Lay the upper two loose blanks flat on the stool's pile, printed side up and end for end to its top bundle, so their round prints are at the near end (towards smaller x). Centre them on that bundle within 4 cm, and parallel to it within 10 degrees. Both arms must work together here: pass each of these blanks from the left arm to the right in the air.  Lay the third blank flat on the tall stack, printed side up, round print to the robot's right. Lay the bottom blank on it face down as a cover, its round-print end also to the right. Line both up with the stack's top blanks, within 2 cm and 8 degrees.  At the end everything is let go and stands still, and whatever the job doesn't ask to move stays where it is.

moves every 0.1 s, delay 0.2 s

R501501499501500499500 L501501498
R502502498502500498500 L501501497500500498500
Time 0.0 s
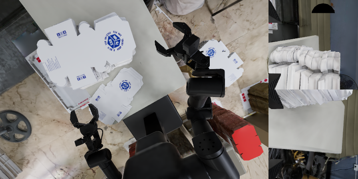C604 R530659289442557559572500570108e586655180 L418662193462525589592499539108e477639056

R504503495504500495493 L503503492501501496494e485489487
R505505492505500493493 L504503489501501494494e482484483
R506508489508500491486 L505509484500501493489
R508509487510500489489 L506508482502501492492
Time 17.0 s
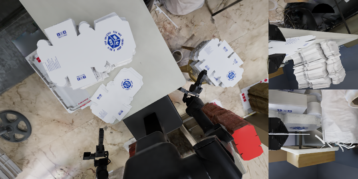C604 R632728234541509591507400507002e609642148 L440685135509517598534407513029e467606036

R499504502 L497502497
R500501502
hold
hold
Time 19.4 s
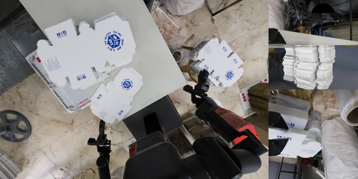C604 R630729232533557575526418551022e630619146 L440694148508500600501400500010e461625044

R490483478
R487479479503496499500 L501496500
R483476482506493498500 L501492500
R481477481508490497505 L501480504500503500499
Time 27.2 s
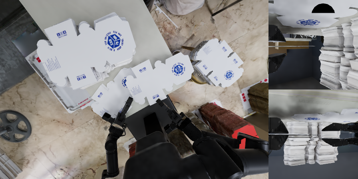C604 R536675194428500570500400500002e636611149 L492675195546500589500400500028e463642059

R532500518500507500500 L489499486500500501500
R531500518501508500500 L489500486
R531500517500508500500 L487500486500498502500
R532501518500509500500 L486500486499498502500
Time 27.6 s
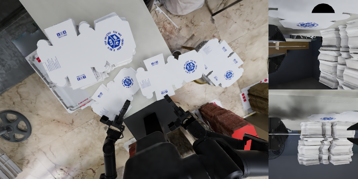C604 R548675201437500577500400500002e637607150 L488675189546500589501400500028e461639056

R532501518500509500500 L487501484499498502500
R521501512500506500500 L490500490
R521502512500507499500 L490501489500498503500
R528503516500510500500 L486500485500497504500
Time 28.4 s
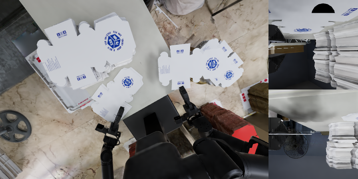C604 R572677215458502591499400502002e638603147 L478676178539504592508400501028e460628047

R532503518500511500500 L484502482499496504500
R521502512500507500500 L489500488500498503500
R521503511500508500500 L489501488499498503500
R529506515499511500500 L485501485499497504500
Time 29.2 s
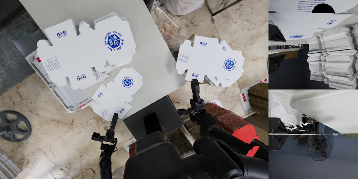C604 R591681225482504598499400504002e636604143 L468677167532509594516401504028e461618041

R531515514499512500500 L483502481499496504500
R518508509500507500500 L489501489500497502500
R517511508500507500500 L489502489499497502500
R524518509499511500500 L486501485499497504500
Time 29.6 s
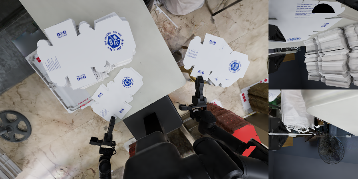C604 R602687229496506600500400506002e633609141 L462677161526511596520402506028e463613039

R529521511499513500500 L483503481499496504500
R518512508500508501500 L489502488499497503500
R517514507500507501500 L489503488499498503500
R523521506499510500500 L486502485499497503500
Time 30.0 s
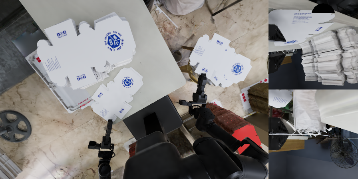C604 R611694232510508599501400508002e630615139 L457678155522513597524403507028e465609037

R526524507499512500500 L483505482499496504500
R515514506500507500500 L490503489499498503500
R514517504501506501500 L489504489499498502500
R519525503500508501500 L487505487499497503500
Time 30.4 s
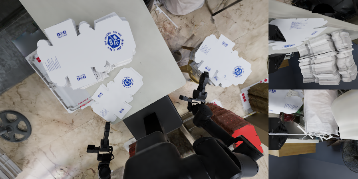C604 R619701234521510597502400509002e626621139 L453679150518515597528404509028e466607036

R521529503500510501500 L484508484499496504500e510499500
R511517503501506501500 L491504490500498502500
R509519501502504500500 L490506491499498502500
R511525499501504500500 L489507490499498503500
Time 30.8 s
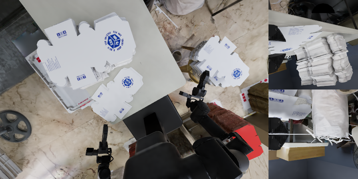C604 R625711235531510594505401509002e621629141 L449681144513516598531405511028e468606036

R510528499500505501500 L488508489499497503500
R506519501501504501500 L491505492
R504515501501503500500 L493504494
R503514500 L493504495500499502500
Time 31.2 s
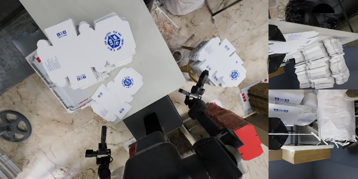C604 R630720235536509593506400508002e616635144 L445684141510517598533407513028e469606036

R503513499501502501500 L493504496
R502511500 L494503496
R501509500 L495502497500499501500
R501507500 L496502498
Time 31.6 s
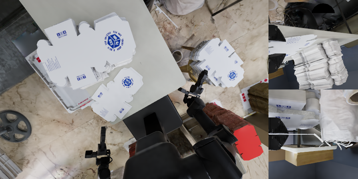C604 R631725234538509592506400507002e613640147 L443685138509517598534407513028e470607036

R501507499 L496502498
R500507500 L496502498500499501500
R499507500500501500499 L496502498
R499504500 L497501499
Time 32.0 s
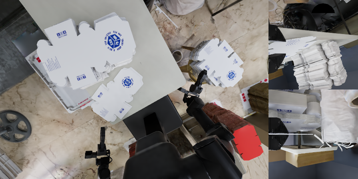C604 R632728234538509592506400507002e611642148 L442686137508518598535407514028e470607037

hold
hold
hold
hold
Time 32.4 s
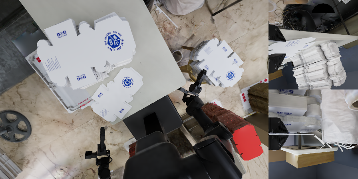C604 R631729234539509592506400507002e611641148 L441687137507518598535408514028e470608037

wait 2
R500499501494500503514 L500501501501499498500
R501499501487500506509 L500503503502499495500
R502495501485500507509 L501508507504499489500
R503495501484500506500 L501511510506498485500
R502496503484499506507 L501513511507498484500
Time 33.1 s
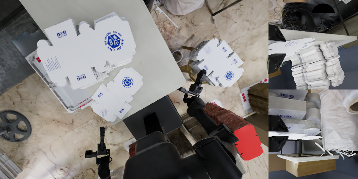C604 R631730234539526589514403522010e617635146 L441688138507514599528405512028e469611038

R502496504485499507506 L501514511508498483500
R502497504485499507509 L500512514506499486495
R502497504484499506506 L501510516504499489495
R500496502491499503500 L501504518503500494490
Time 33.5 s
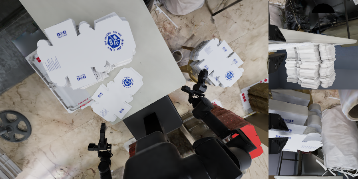C604 R632730235534550579523414544018e626625145 L442693143506503600505400502028e466620042

R498495499 L502502519501500498492
R497499490 L501500515500500499492
R495500486 L501498511501500499495
R493498483 L501499506501500500482
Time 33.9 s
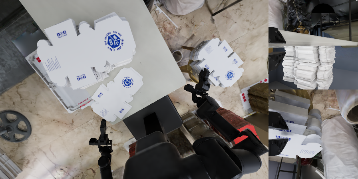C604 R631729234532557576525418551021e630619146 L442694149506501600500400501018e464625045

R493495483 L501499503501500500483
R492486481 L501500501500500500490
R492479480
R493471482501500499514 L501496500
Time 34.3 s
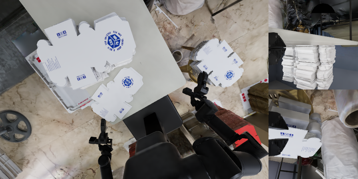C604 R628726227532557575525418551021e631615141 L442694151506500600500400500001e464626045

R495467485503500499514 L501491500
R497476490502500499510 L500492500
R498471491503500498522 L499480499500503499499
R496459491505500498519 L498467497500505499499
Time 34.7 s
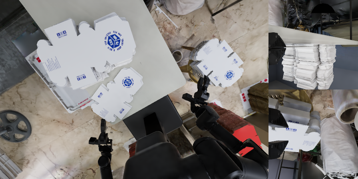C604 R626714221533554577524416548036e632607136 L442691151507500600500400500001e463622043

R496456488504500498531 L497457495500509501499
R497458488504500498522 L498454494500512500499
R498469491503500498520e496478484 L498465496500510500499
R499480493502500499511e496485487 L500477497500506501499e491484496
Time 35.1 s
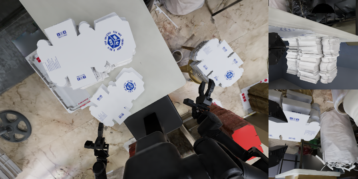C604 R624698218534548581522412543068e632599131 L441675149519500598500400500001e458613039

R500490496501500500506 L501489498e500493498
R501496500 L499496500
R501498501
hold
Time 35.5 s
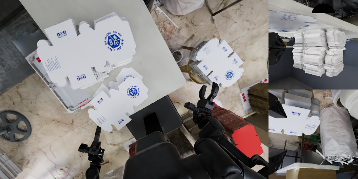C604 R624694216535547581522412542076e631595128 L441671149523500597501400500001e454608038

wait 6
L499495501
L498491503500501500499
L496480506500503500499
L494471509500505500499
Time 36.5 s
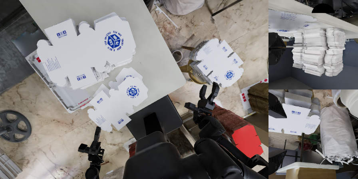C604 R624694216535547581521412541076e631594128 L440669149523500597500400500001e453607038

L492459512500507500499
L491452514500507500499
L490448516501508501499
L490448516500508501499
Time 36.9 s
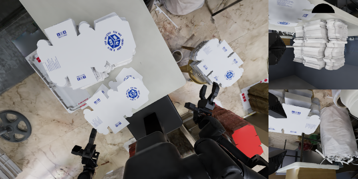C604 R624694216535547581521412541076e631594128 L436651155531500595498400500001e446599038

L489448518500508502499
L489449518500508502499
L488457524500508502499
L486465529500507502499
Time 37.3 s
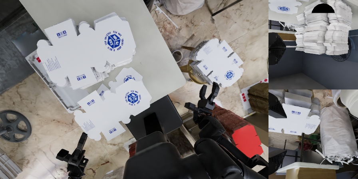C604 R624694216535547581521412541076e631594128 L432632161540500592498400500001e438593040

L486477531500505501499
L487486531499503501499
L488491530499503501499
L488493531500503502499
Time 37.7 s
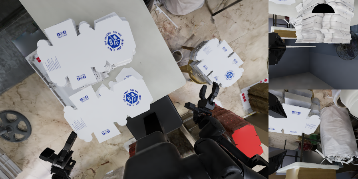C604 R624694216535547581521412541076e631594128 L427621173547501588499400501001e425590047

L487496534
L487497535500502501499
L492498522
L491498522
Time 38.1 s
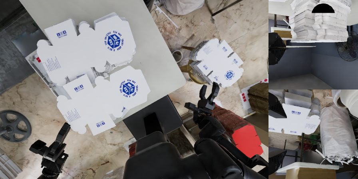C604 R624694216535547581521412541076e631594128 L422619188550502586501400501001e413591058

L488498529499501501499
L488497535
L491497523500501501499
L491498523500502501499
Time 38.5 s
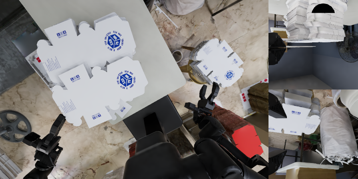C604 R624694216535547581521412541076e631594128 L418618198552503586501400502001e406591066

L488498530
L488496535500502501499
L491498523
L490499523499501501499
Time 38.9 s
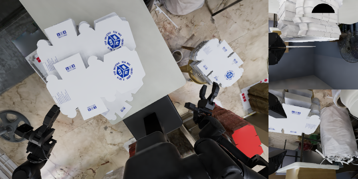C604 R624694216535547581521412541076e631594128 L415617209554503584502400503001e399591078

L488500530499502501499
L488498535
L491499522
L491503521500501501499
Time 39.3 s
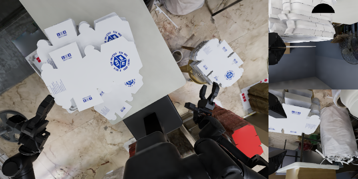C604 R624694216535547581521412541076e631594128 L410616221556505583503400503001e394590092

L489505526
L490506528499502501499
L492506518
L493505514
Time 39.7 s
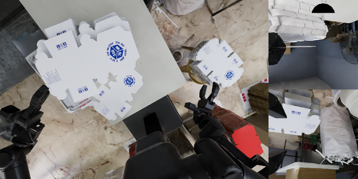C604 R624694216535547581521412541076e631594128 L408617229558505582504400503001e393590102

L494506513
L496507512
L497506509499501500499
L497505508
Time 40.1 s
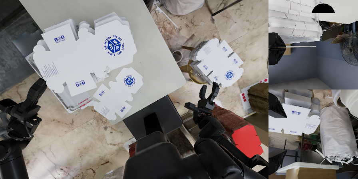C604 R624694216535547581521412541076e631594128 L405618235558505582504400503001e392590110

L497504507
L498505505
L498506505
L498506506
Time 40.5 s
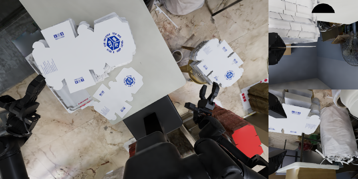C604 R624694216535547581521412541076e631594128 L404620238558506581504400504001e392590115

L499504505
L500503502
L500502500
L500502500
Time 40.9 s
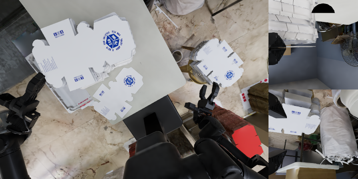C604 R624694216535547581521412541076e631594128 L404621239558506581504400504001e392590116

hold
L501502500
hold
hold
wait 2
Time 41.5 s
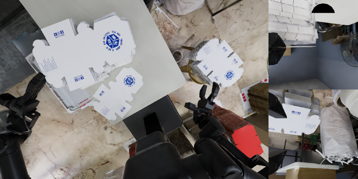C604 R624694216535547581521412541076e631594128 L404621239558506581504400504001e392589116

hold
L501499501495501507514
L501498501489501512509
L500491501488501513509
L500494500488501514500
L501495501488501514507
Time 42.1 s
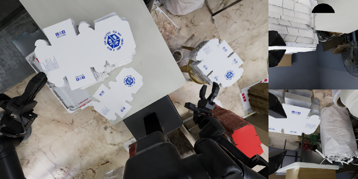C604 R624694216535547581521412541076e631594128 L404622240557529577521404520010e392585116

L502495502488501513506
L502496503488502513508
L502497503488503513506
L499496501494501508500
